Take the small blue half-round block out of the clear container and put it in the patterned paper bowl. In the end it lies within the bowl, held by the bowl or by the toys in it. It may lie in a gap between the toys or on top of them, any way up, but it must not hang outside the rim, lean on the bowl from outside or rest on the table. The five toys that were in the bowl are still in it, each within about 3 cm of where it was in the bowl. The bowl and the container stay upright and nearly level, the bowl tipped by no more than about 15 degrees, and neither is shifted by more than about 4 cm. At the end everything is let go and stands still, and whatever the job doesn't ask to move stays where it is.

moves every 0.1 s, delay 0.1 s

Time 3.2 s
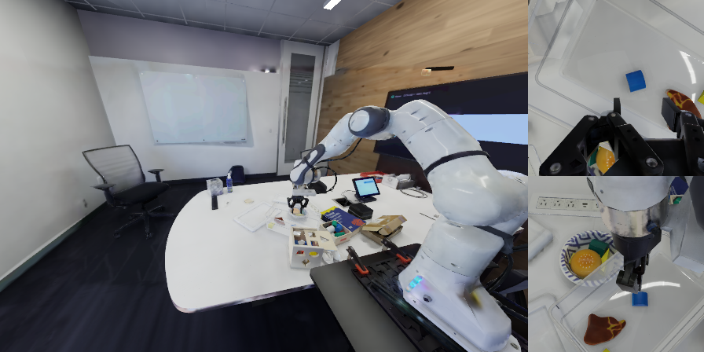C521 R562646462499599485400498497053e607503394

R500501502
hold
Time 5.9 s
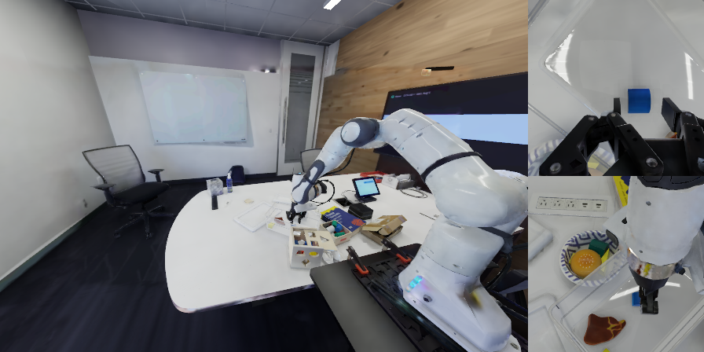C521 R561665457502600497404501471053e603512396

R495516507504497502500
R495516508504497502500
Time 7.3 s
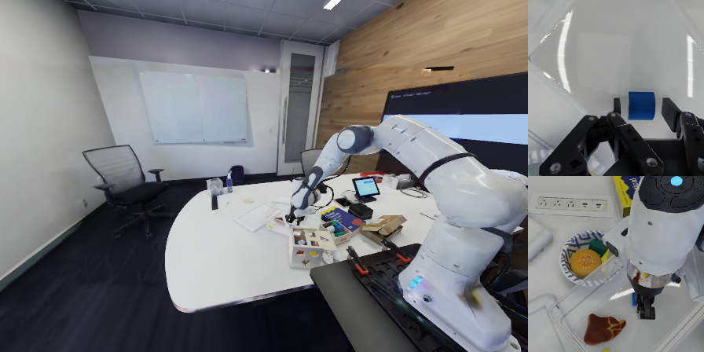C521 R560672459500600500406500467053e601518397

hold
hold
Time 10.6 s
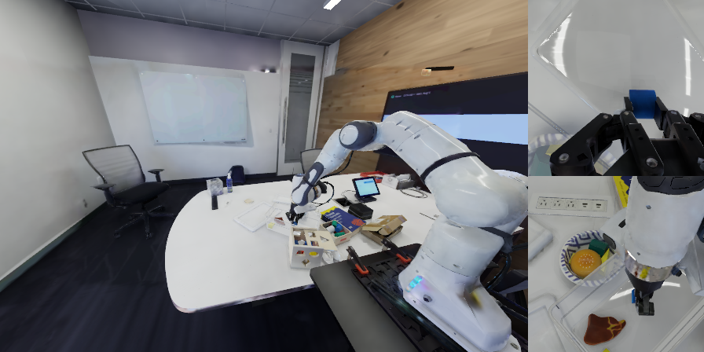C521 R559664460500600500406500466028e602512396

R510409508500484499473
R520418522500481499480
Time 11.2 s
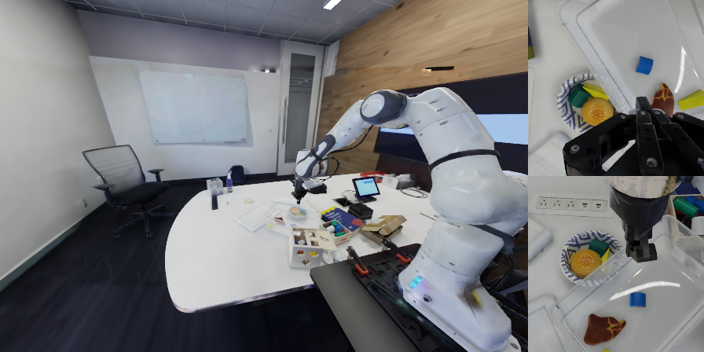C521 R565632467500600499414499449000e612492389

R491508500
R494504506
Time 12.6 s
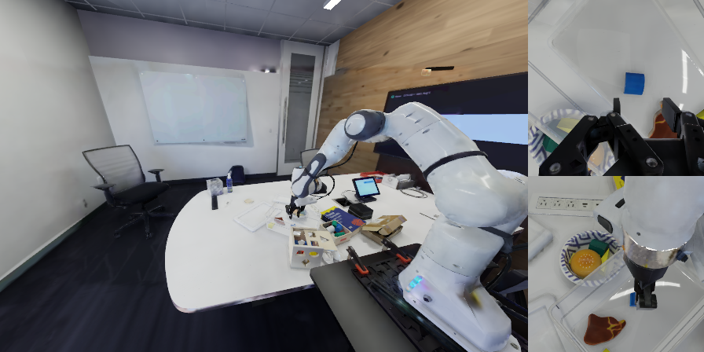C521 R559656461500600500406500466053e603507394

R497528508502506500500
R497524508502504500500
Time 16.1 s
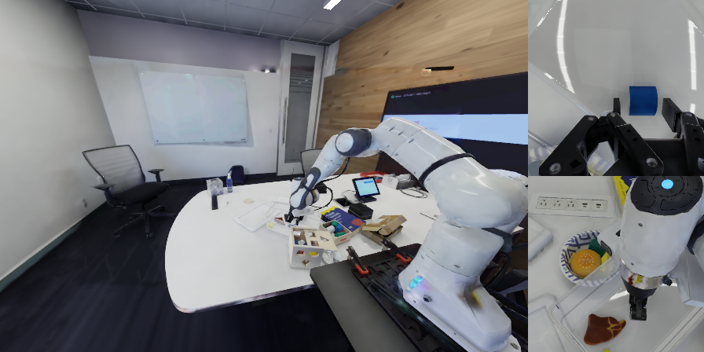C521 R559673462500600501404500473053e600521398

R501496496
R500496498
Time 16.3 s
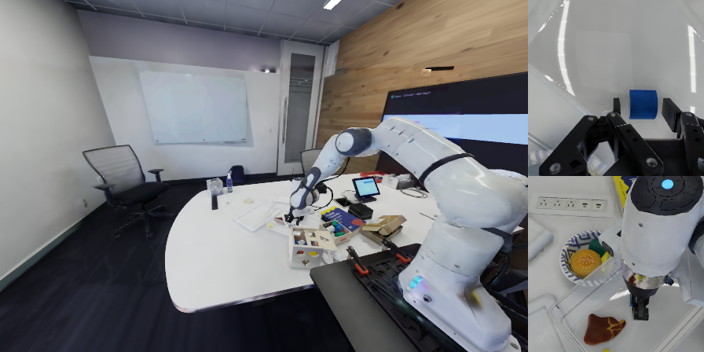C521 R559673461500600499404500472053e600520397

R500496500
R500497501
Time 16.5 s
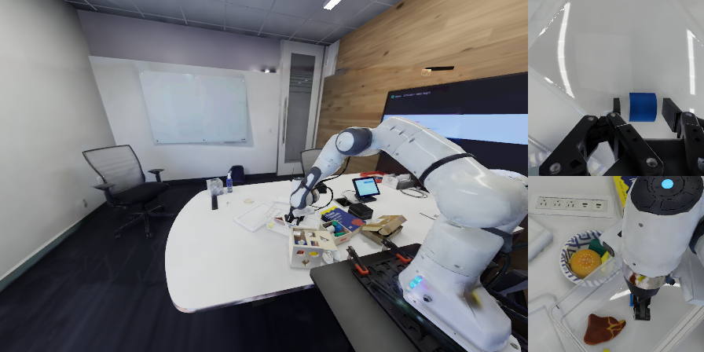C521 R559673460500600499404500471053e600520398

R499497502
R499499501
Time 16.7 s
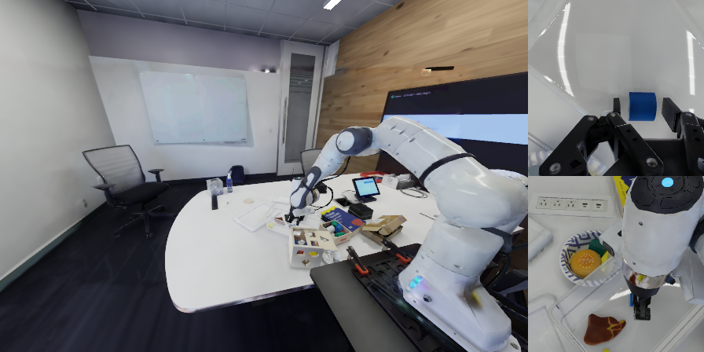C521 R559672460500600499404500471053e600519397

R500500501
hold
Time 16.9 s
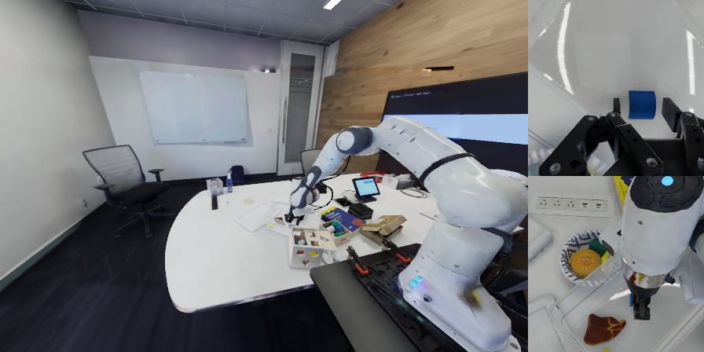C521 R559672460500600499404500471053e600519397

hold
R500501501500500500460
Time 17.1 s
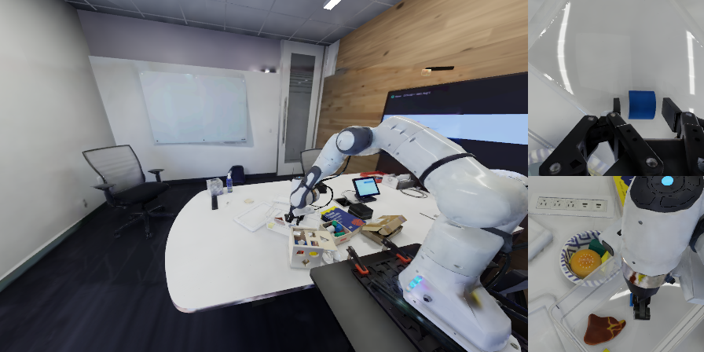C521 R559672460500600499404500471053e600519397

R500501501501500500460
R500501501501500500460
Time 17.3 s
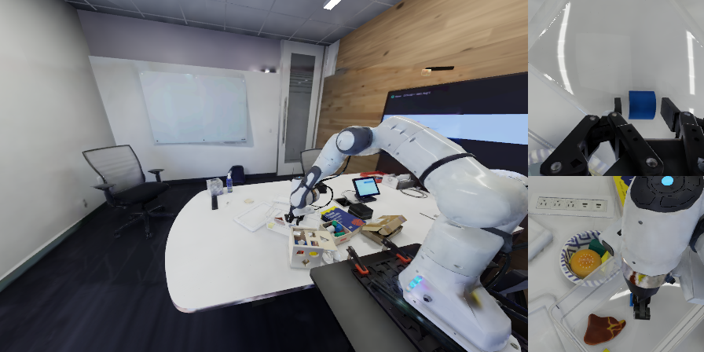C521 R559672460500600499404500471046e600519397

R500501501501500500460
R500500501501500500469
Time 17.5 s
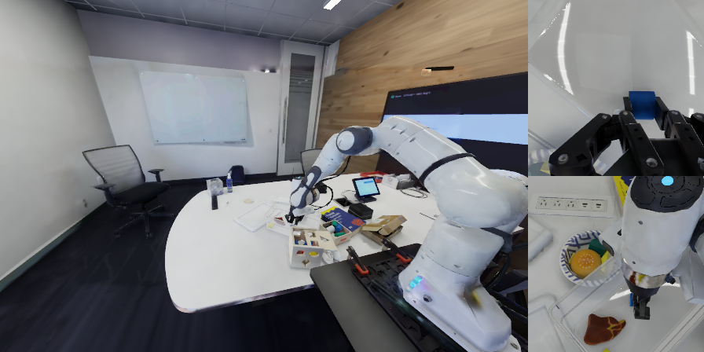C521 R559672460500600499404500471030e600519397

R500501501501500500471
R500500501501500500471
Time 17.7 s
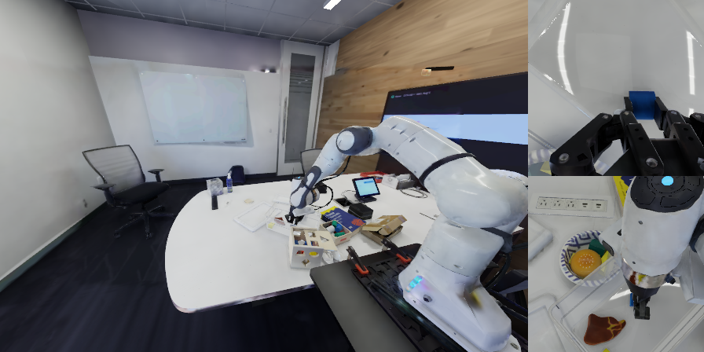C521 R559672460500600499404500471029e600519397

R500500501501500500471
hold
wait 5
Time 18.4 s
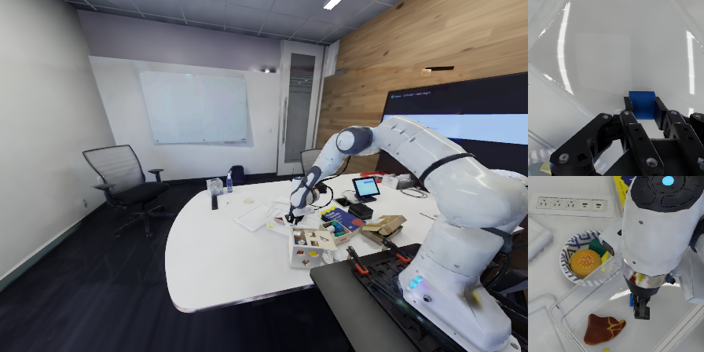C521 R559672460500600499404500471029e600519397

hold
hold
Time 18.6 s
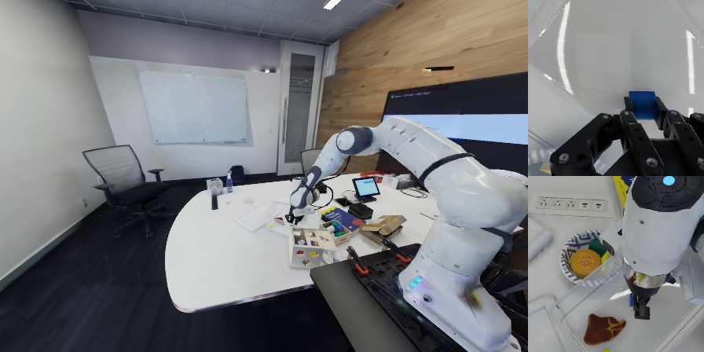C521 R559672460500600499404500471029e600519397

hold
R500490500
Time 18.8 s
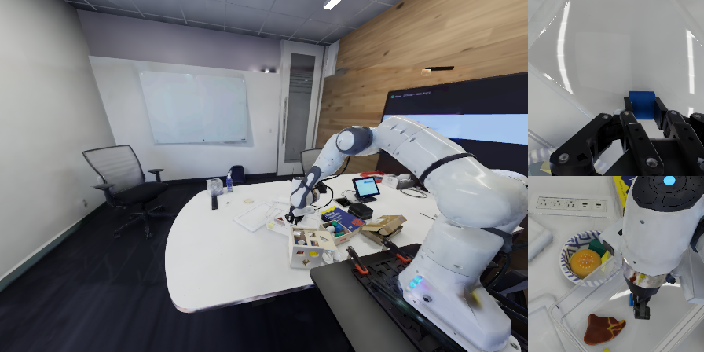C521 R559672460500600499404500471029e600519397

R500479500
R500462500
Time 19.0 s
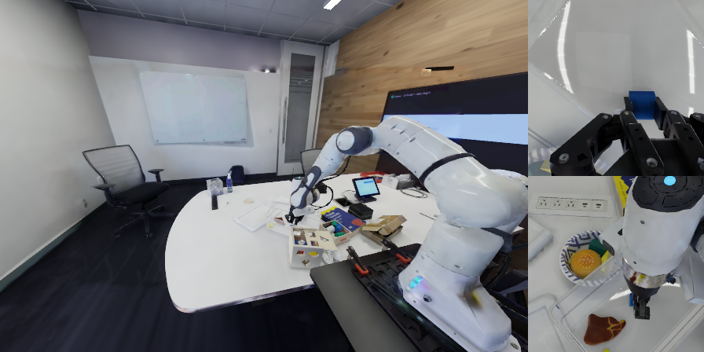C521 R559672460500600500404500471029e600519397

R500448500
R502433499499494500490
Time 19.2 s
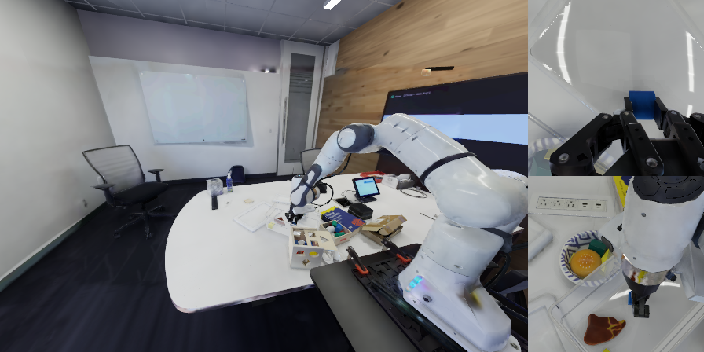C521 R559667461500600501404500471029e601515396

R505424498497488499490
R510421502496482499490
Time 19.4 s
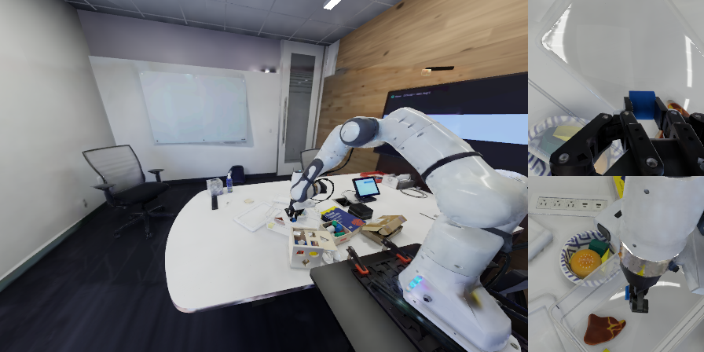C521 R558661463499600503405500470029e601511395

R514420507496479499490
R522431521496477499490
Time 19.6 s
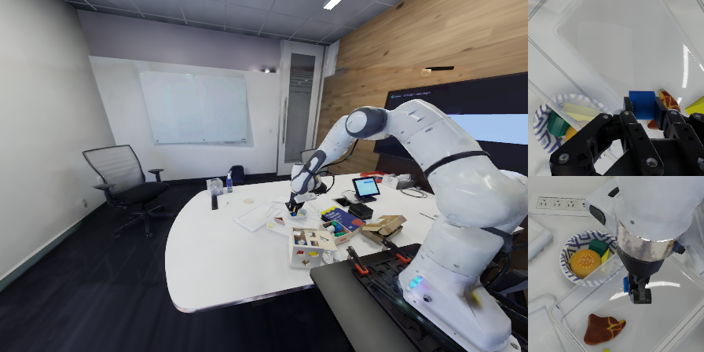C521 R558650464500600503407500463029e603503392

R528443533496477499490
R532470544496477499490
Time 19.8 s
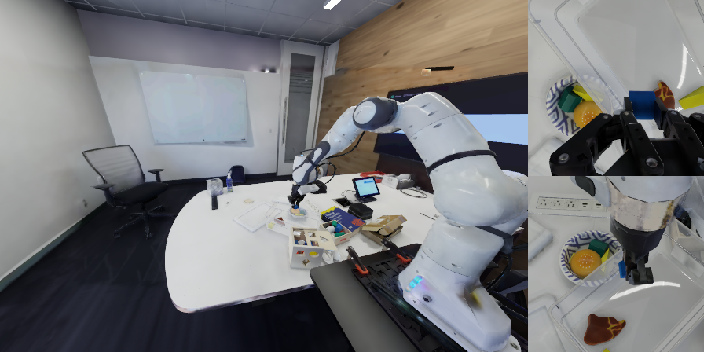C521 R562636468500600502413501451029e608496390

R532491554497477500490
R527513555497478500490
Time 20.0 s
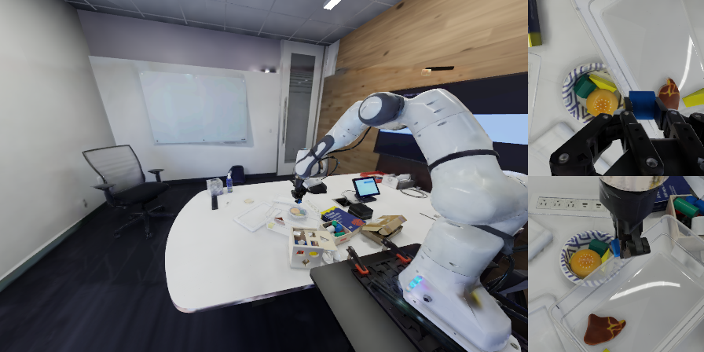C521 R567630474501600502419502442029e613494390

R521527554497480501490
R513535547497482501490
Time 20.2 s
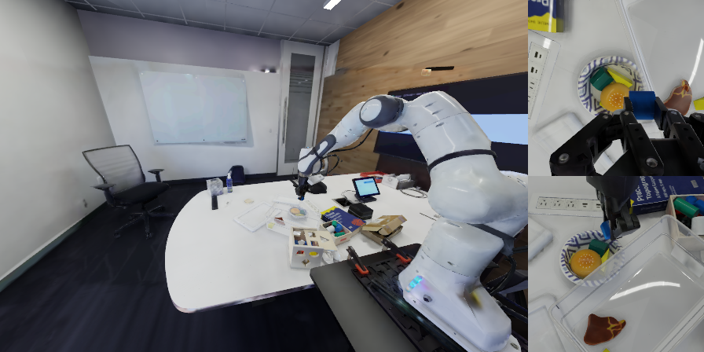C521 R572629480501600502424502436029e615495392

R508536542497485501490
R504531535497489501490
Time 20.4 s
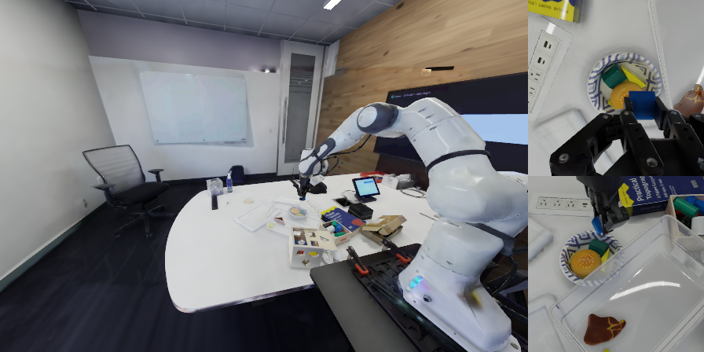C521 R577634487501600502431502428029e617502397

R502526530497492501490
R501519524497495502490
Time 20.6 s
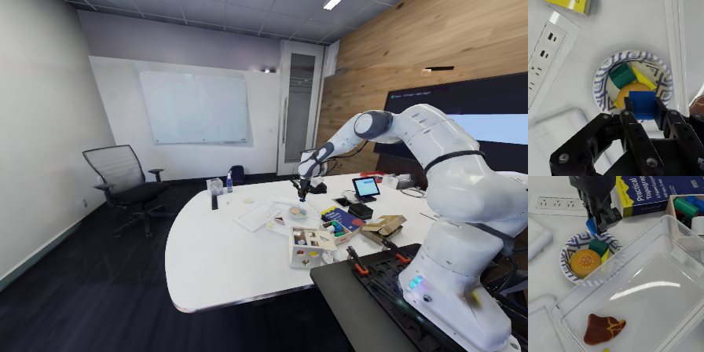C521 R578639491502600501435502424029e617508399

R500514520497497502490
R499509515497498502490
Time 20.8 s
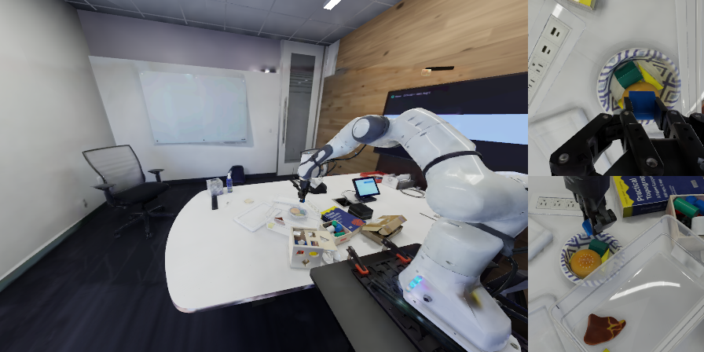C521 R579642493501600501437502423029e617511401

R499505511497499501490
R498503508
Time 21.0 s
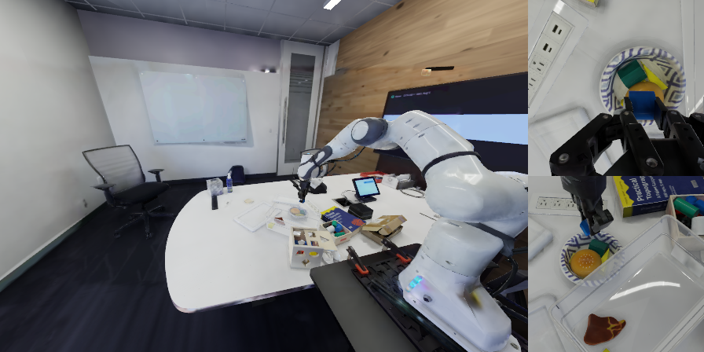C521 R579643494501600501437502422029e618513401

R498502506
R498502506
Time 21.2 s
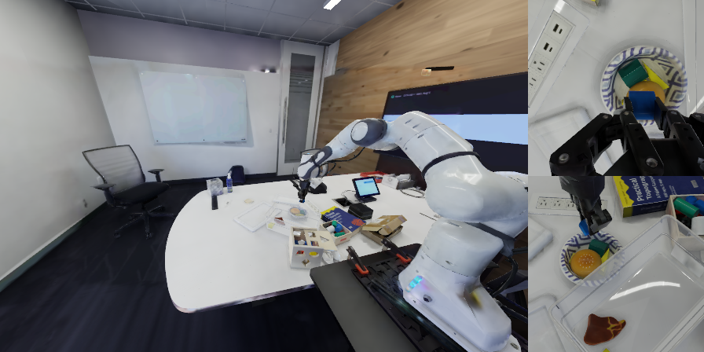C521 R579643495501600501437502422029e618514402

R498503505
R498502507
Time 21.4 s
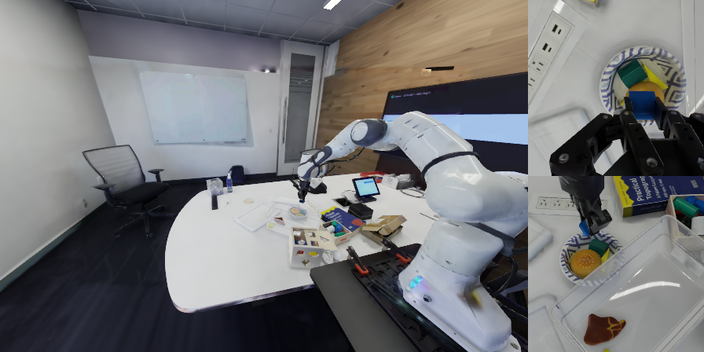C521 R579643495501600500437501422029e618514402

R499501508
R500499507
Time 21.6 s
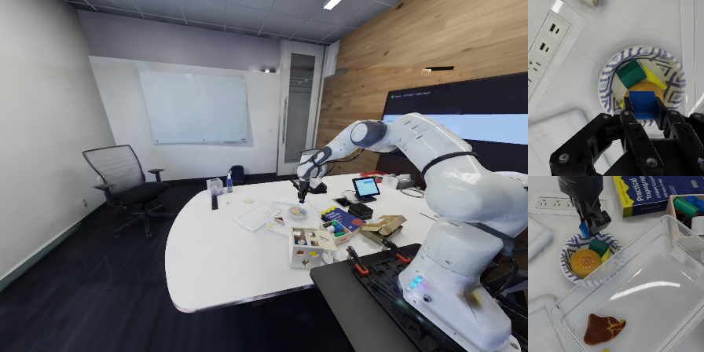C521 R578644495501600498437499422029e618516402

R500498504
R499498501
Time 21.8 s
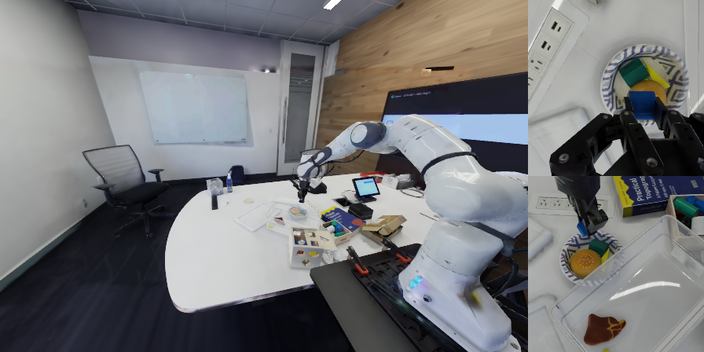C521 R579644496500600498437499422029e619517403

R498498499
R499499498
